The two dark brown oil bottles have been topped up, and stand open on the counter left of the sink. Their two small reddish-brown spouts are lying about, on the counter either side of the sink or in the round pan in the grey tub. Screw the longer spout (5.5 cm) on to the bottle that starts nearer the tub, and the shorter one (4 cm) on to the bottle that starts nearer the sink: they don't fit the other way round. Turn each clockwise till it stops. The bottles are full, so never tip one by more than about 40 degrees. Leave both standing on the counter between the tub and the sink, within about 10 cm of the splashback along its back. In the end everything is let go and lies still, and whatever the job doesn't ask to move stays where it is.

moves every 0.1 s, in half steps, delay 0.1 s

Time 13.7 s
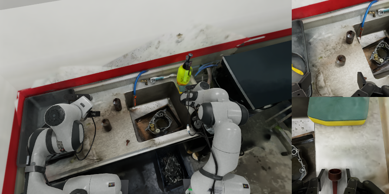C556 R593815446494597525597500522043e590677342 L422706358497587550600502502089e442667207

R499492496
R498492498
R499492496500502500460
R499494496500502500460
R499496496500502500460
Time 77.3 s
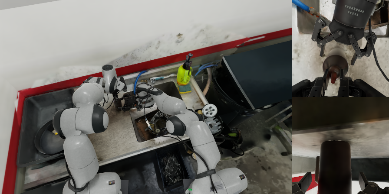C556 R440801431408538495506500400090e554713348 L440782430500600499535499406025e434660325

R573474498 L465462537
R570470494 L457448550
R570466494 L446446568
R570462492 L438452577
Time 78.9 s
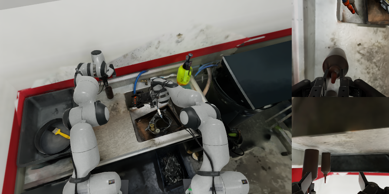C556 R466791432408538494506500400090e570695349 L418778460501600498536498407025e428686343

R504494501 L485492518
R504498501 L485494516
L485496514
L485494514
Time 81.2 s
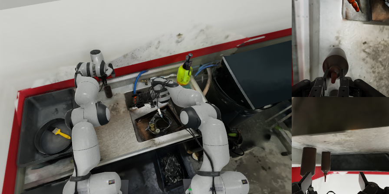C556 R467790432408538494506499400090e570695349 L415780463500600499536499407025e427692345

L501512504
L501506506
L501502506504500499519
L501502508504500499519
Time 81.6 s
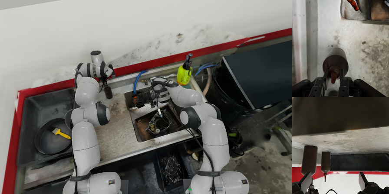C556 R467790432408538494506499400090e570695349 L416781462500600498536498407025e427692345

L501498506504500499519
L502496502502500498513
L500472498
L501446496
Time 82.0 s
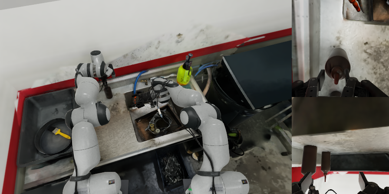C556 R467790432408538494506499400090e570695349 L415781463500600500536500407043e427692345

L501424496
L501412492
L508412477
L514420464
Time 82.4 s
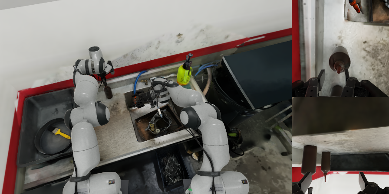C556 R467790432408538494506499400090e570695349 L415771464499600501536501407043e428688344

L521426449
L525430437
L520452443
L516474452
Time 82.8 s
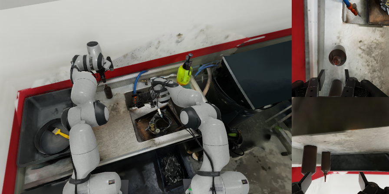C556 R467790432408538494506499400090e570695349 L416759461499600502536502407043e428681340

L510494465494498497500
L508508475494498497500
L505512481
L505510485
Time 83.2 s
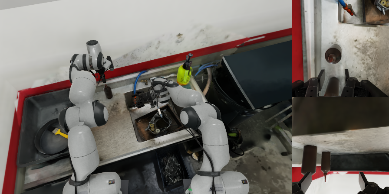C556 R467790432408538494506499400090e570695349 L417756458498600501535501406043e429676338

L504504487
L503498492
L505494495
L504494499
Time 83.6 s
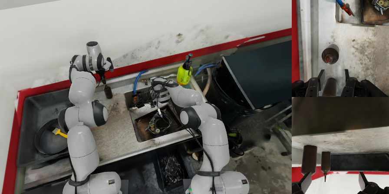C556 R467790432408538494506499400090e570695349 L417757456500600499535499406043e429676337

L502496498
hold
hold
hold
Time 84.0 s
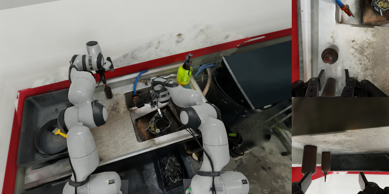C556 R467790432408538494506500400090e570695349 L418756456500600499536500407043e428675337

hold
hold
hold
hold
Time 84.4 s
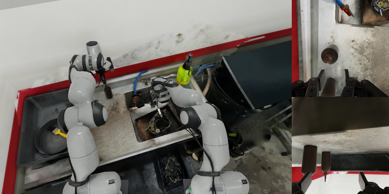C556 R467790432408538494506500400090e570695349 L418756455500600499536499407043e428675337

hold
hold
hold
hold
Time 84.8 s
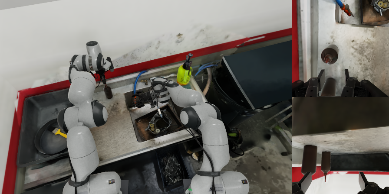C556 R467790432408538494506500400090e570695349 L418756455500600499536499407043e428675337

hold
hold
hold
hold
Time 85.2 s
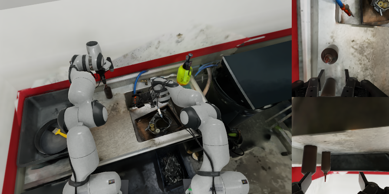C556 R467790432408538494506500400090e570695349 L418756455500600499536499407043e428675337

done
